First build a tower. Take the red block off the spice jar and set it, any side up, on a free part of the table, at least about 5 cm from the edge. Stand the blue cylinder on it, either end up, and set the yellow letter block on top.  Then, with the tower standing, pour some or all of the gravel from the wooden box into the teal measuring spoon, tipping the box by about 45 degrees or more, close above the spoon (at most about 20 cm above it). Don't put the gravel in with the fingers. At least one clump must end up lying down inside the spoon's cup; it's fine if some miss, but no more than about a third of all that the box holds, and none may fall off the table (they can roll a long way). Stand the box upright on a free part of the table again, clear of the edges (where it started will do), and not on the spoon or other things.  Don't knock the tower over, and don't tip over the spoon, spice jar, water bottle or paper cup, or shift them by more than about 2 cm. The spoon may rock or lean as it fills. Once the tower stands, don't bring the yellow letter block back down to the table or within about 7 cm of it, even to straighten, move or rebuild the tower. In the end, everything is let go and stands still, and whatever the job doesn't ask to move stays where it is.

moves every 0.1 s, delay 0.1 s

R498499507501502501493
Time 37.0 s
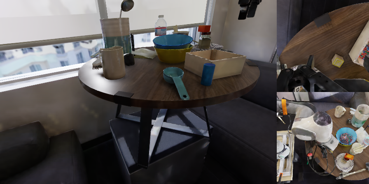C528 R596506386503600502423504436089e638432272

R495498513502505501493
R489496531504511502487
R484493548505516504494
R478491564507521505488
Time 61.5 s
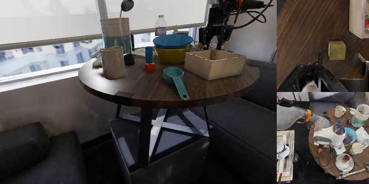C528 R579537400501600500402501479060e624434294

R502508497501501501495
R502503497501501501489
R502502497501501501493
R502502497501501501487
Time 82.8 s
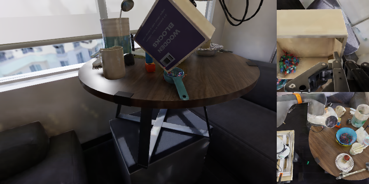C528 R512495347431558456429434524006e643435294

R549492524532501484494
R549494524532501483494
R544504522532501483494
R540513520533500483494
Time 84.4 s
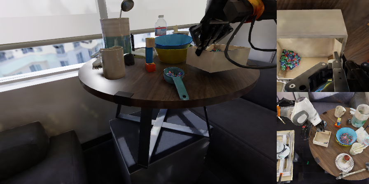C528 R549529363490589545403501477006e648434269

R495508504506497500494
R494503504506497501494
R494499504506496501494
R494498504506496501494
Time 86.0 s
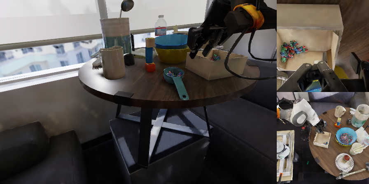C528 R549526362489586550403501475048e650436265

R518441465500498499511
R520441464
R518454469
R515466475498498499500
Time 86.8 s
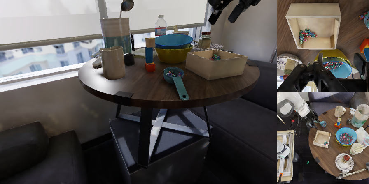C528 R555504352488585552403501476059e665444255

R500501491497497498500
R500500491497497498500
R500499493498498498500
R500498496
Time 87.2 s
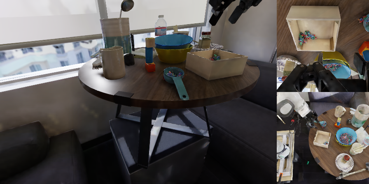C528 R555505351488586550403502475059e666444255

R500498498
hold
hold
hold
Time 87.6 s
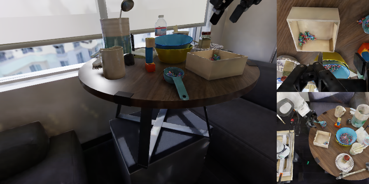C528 R555504350489586549404502474059e666444255

hold
hold
hold
hold
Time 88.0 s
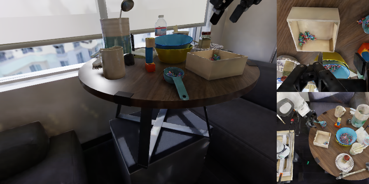C528 R555504350489586549404502474059e666444255

hold
hold
hold
hold
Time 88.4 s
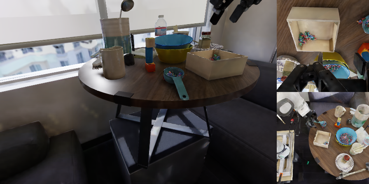C528 R555504350489586549404502474059e666444255

hold
hold
hold
hold
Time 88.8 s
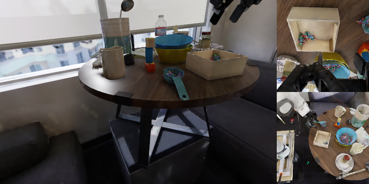C528 R555504350489586549404502474059e666444255

done
